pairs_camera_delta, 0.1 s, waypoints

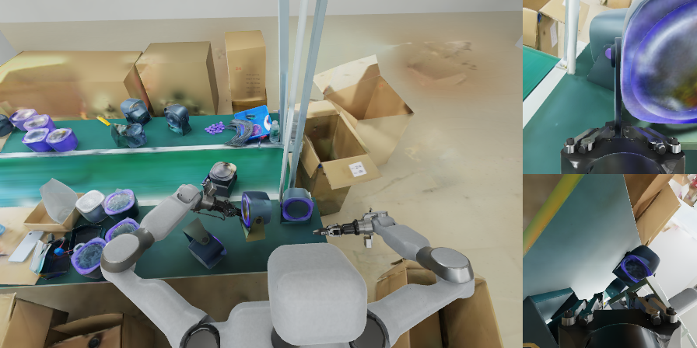R 256 274 1132, -97 16 20, -20 5 -98, 30. L -81 195 1171, 78 35 52, 29 54 -79, 7. Camera 1137, 0 -65 -76

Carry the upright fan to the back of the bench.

R: position x=+0 y=+0 z=+0 rotation rx=+0.1 ry=+0.0 rz=-0.1 grip=+1 | L: position x=-69 y=-21 z=+7 rotation rx=-0.4 ry=-7.6 rz=-6.6 grip=-7
